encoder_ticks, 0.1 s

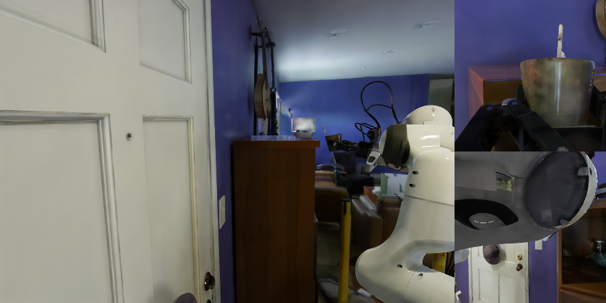R joints -121 14 34 -100 100 98 65, 657 241 -11, 16 96 24, 99 -17 2, 66. Camera -619 115 106, 87 47 -13, 47 -88 -3
672,2207,2431,914,3186,3160,2791,66

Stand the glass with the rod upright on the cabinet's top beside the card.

681,2226,2440,1013,3173,3137,2895,45
